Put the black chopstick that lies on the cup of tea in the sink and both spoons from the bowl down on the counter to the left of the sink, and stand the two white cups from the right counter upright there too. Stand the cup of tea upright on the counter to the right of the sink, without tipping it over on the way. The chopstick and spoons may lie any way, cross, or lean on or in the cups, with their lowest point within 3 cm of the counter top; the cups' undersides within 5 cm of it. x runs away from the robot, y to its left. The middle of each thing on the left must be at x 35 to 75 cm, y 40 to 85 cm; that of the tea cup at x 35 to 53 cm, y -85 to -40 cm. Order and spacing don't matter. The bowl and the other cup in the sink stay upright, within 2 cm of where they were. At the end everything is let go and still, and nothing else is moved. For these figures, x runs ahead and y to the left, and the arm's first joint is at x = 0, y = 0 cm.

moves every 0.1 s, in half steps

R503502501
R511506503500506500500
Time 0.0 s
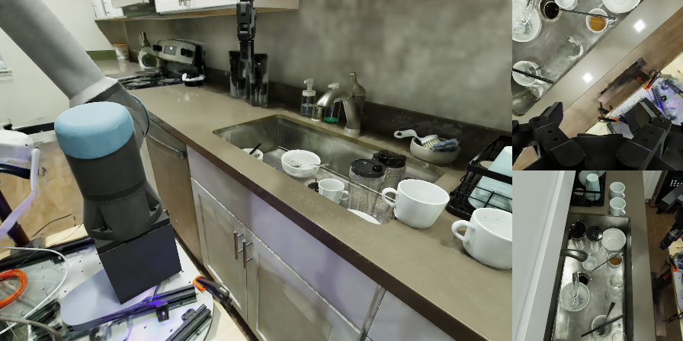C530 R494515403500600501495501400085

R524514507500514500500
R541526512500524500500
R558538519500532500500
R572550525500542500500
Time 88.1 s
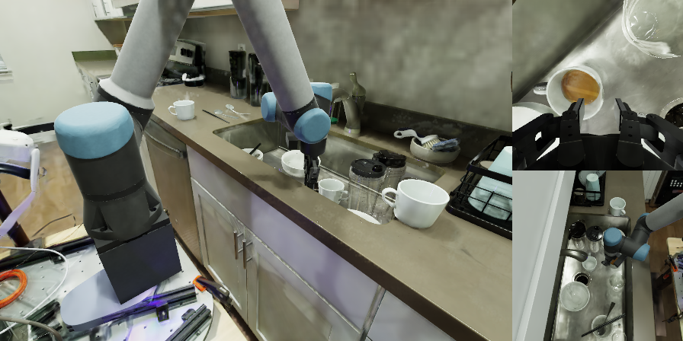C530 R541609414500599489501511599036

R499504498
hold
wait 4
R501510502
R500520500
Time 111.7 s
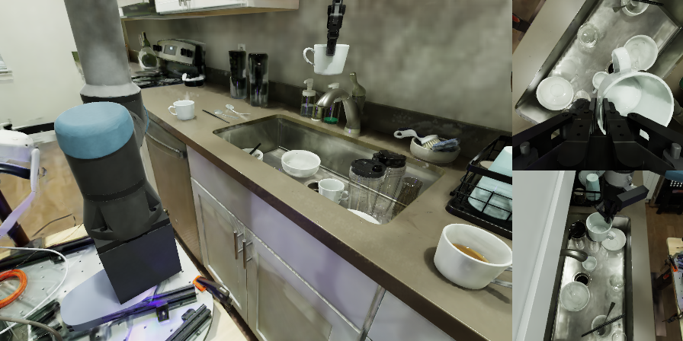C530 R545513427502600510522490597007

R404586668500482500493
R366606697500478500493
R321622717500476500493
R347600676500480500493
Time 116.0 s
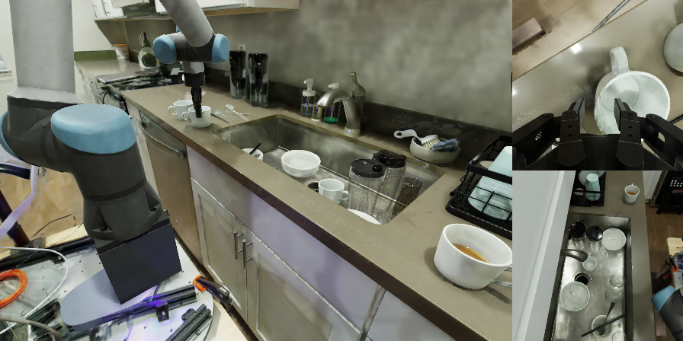C530 R440574492498599510483490598036

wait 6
R498478501
R498458501
R498430501500500500505
R499404503500500500505
R499384503502500499524
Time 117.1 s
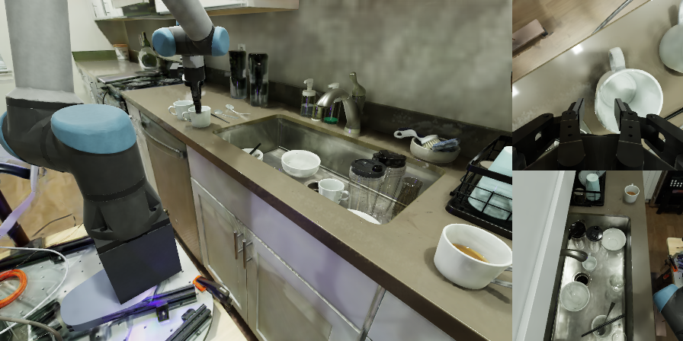C530 R440568492498600509483490598039

R499368503502500499523
R499364503502500499536
R498366501502500499535
R498384501502500499528
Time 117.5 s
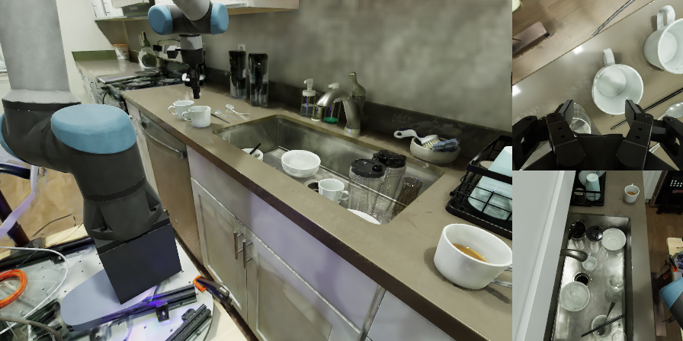C530 R441554492498600509483490598068

R498400501502500499524
R498430501502500499510
R498452501502500499508
R498470501
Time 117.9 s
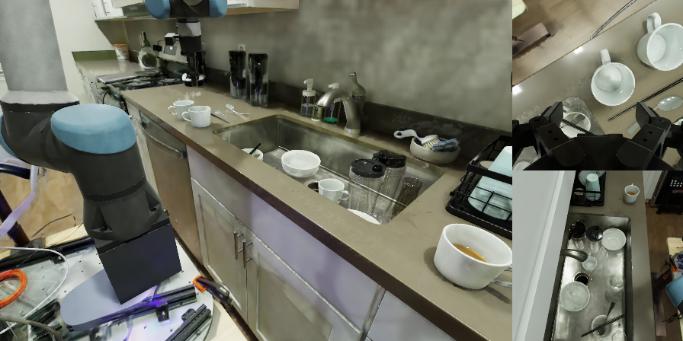C530 R441545492498600510483490598085

R498480501
R498486501
R498490501
R498494501
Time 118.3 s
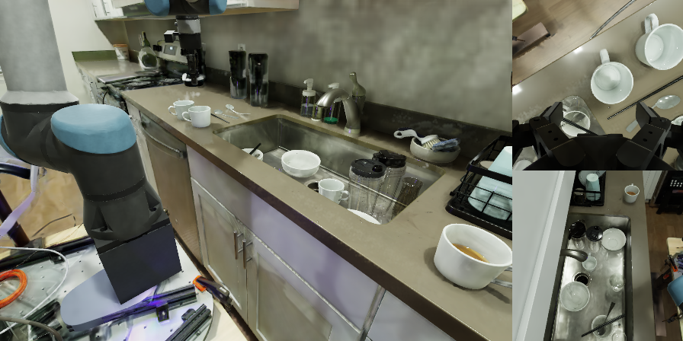C530 R441543492498599510483490598085

hold
hold
hold
hold
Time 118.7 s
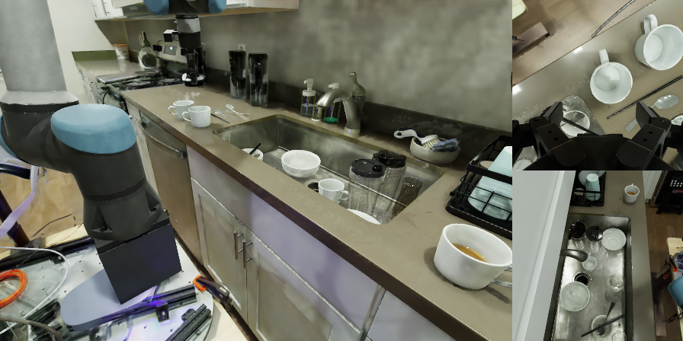C530 R440543492498599510483489598085

hold
hold
hold
hold
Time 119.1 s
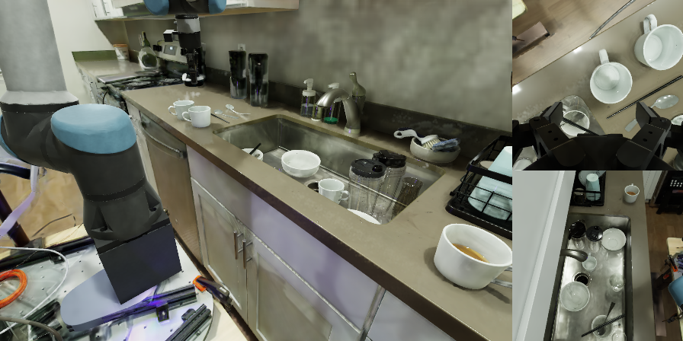C530 R440543492498599510483489598085

hold
hold
hold
hold
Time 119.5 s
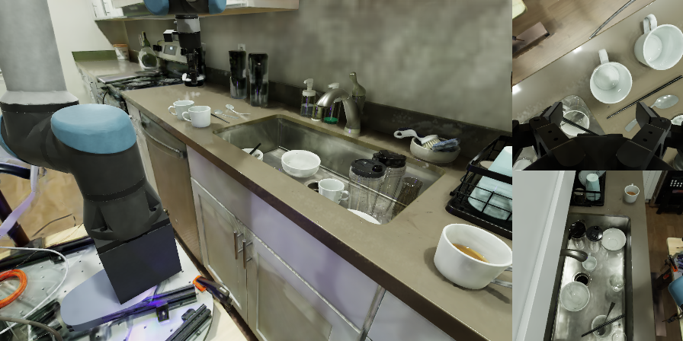C530 R440543492498599511483489598085

hold
hold
hold
hold
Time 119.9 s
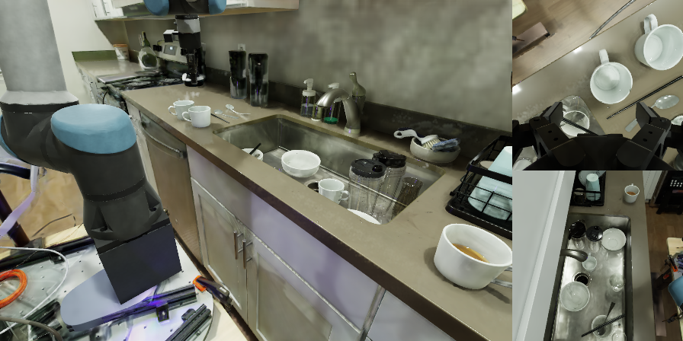C530 R440543492498599510483489598085

done
